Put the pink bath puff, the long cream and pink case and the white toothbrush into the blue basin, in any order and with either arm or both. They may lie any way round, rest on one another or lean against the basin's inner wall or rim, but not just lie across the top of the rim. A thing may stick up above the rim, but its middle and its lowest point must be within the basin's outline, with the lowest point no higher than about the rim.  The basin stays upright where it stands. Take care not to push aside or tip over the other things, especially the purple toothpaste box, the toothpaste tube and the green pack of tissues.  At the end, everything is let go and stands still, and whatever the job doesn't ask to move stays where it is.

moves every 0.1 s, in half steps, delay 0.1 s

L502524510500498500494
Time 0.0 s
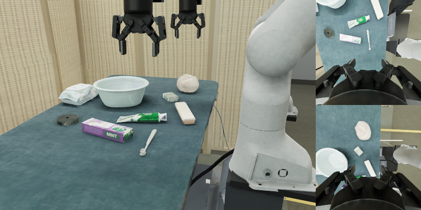C520 R533534554502600499594497466085e643448514 L487532438499600500594501466085e599448398

L505546517500498500494
L507574529500496500487
L512598537500494498491
L512598539500492498494
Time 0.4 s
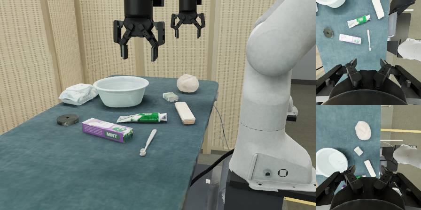C520 R533534554502600499594497466085e643448514 L487536440498600500594502466073e598447398

L512602539500492498491
L512602541502492498491
L512598539502492498494
L512600541502492498490
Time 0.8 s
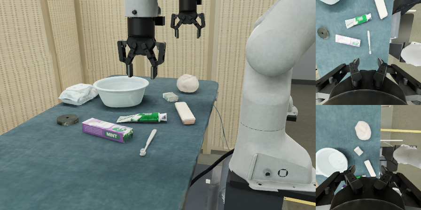C520 R533534554502600499594497466085e643448514 L488549445498600500595502469061e592445401

L512602541500492498490
L512598539500492498493
L514602538499492496491
L512604541501492496491
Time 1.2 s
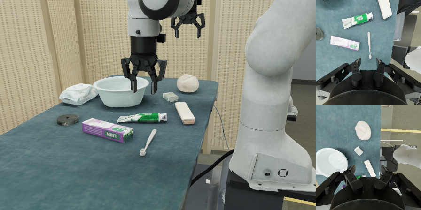C520 R533534554502600499594497466085e643448514 L489562449498600500596502471049e584442405

L512600539501492496494
L512600539501492496491
L513592534500492498491
L513584532500492498491
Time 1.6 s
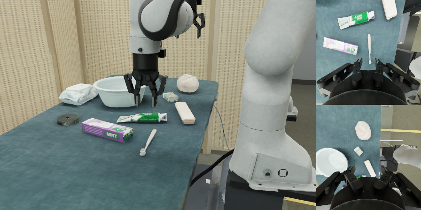C520 R533534554502600499594497466085e643448514 L490574454499600500596501474037e573440410

L512572528500492498500
L509554521
L507546517502496498494
L504538516502496498494
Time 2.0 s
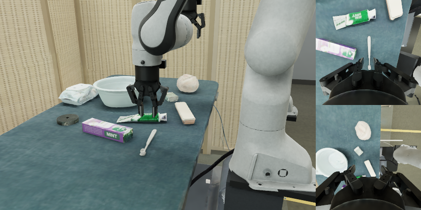C520 R533534554502600499594497466085e643448514 L491583457500600500597500476032e563440415

L504534516
L504532516
L505532517
L505530517
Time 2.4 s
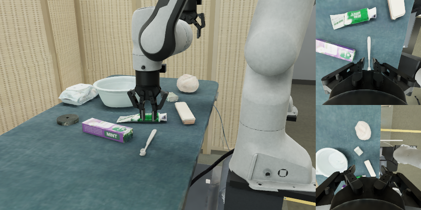C520 R533534554502600499594497466085e643448514 L492586458500600500597500477027e559440417

L503530518
L502526516
L502520514
L500516512
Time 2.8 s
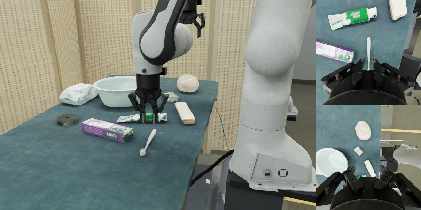C520 R533534554502600499594497466085e643448514 L492589459500600500597500477027e557440418

L500512510
L500510510
L501510508
L501510508
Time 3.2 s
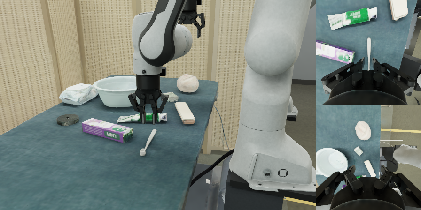C520 R533534554502600499594497466085e643448514 L492589460500600500597500477027e556440419

L501508504
L500506502
hold
hold
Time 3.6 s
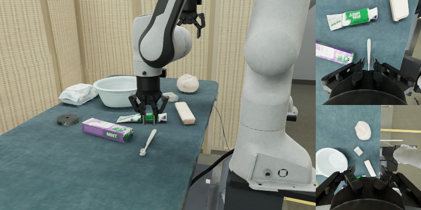C520 R533534554502600499594497466085e643448514 L492591461501600501598499478027e554441420

hold
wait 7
L500514498
L500530498
L502550498
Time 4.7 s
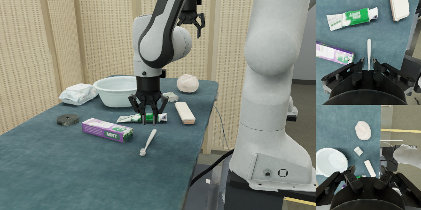C520 R533534554502600499594497466085e643448514 L492591461500600500597500478027e553441420

L505562495
L507562493
L505558493
L501548494
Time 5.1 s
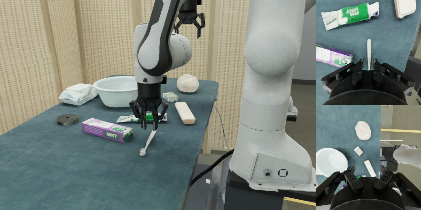C520 R533534554502600499594497466085e643448514 L492596461499600500597501477027e547442423

L499540494
L495530497
L496526499
L494526501
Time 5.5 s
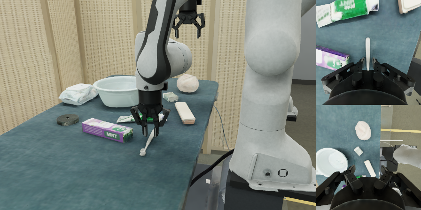C520 R533534554502600499594497466085e643448514 L493602460500600500597500477027e541444425

L496522501
L496522501
L496520503
L496518503
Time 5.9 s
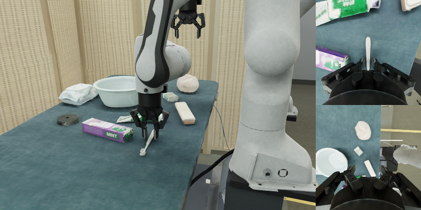C520 R533534554502600499594497466085e643448514 L493604460500600500597500478027e538446426

L496518503
L498514502
L498512500
L498510500
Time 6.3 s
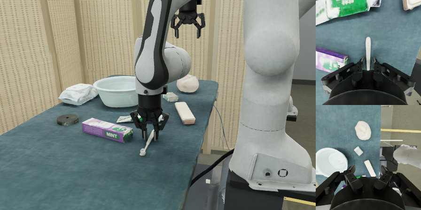C520 R533534554502600499594497466085e643448514 L493605460500600500597500478027e537446427

L498510500
L498510500
L498510500
L498510500
L498510500
L498510500
L498510500
L498510500
L498510500
L498510500
L498506500
L500500500
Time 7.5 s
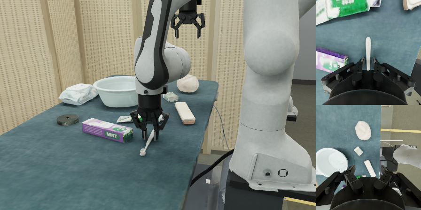C520 R533534554502600499594497466085e643448514 L493605460500600500597500478027e537446427

L500498500
hold
L500496500500498500473
L500496500500498500473
L498498500500498500476
L498498500500498500485
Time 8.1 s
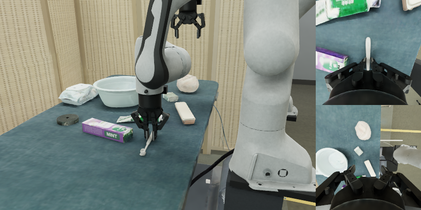C520 R533534554502600499594497466085e643448514 L493605460500600500598500478013e537446427

L498498500500500500489
L498498500500500500489
L498500500500500500489
L500500498
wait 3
L502478500
L502456500
L502424500
